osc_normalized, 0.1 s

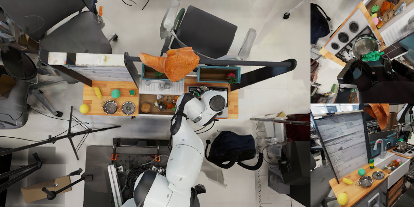R 704 -358 140, 23 -11 -97, 57 82 4, 65. Camera 567 -58 1123, 5 -1 -100, 9 -100 1

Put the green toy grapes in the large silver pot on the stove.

[0.003, -0.012, -0.005, -0.004, 0.003, -0.011, 0.41]
